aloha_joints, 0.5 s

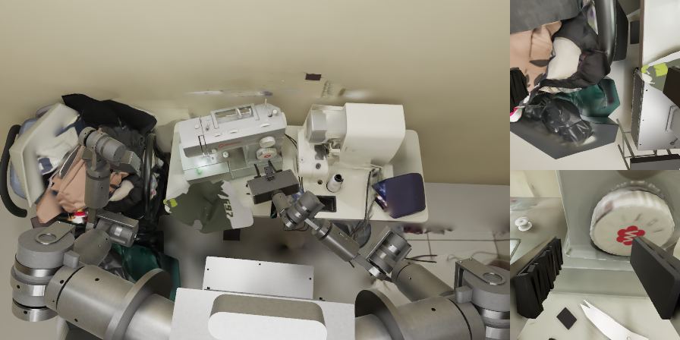R joints 125 -91 -134 -77 -16 62 43, 495 22 169, 79 33 -52, 37 -93 -4, 48. L joints 57 74 -86 -107 -15 140 -20, 414 518 206, 1 -2 -100, -5 -100 2, 96. Camera 3 23 1458, 34 2 -94, 8 -100 1
[0.995, 1.288, -1.505, -1.871, -0.263, 2.445, -0.353, 1.00, 2.179, -1.588, -2.342, -1.345, -0.287, 1.080, 0.753, 0.50]

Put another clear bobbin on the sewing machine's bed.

[0.995, 1.288, -1.505, -1.871, -0.263, 2.445, -0.353, 1.00, 1.986, -1.355, -2.167, -1.704, -0.280, 1.160, 0.655, 0.50]
